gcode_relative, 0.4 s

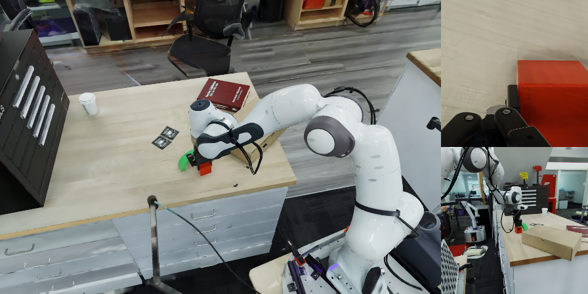R 565 347 43, 1 0 -100, -3 100 0, 52. Camera -189 577 1057, 61 -25 -75, -38 -93 0

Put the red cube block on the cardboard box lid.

G91 G1 X0.1 Y0.6 Z3.7 A0.0 B0.0 C0.0 S12.4
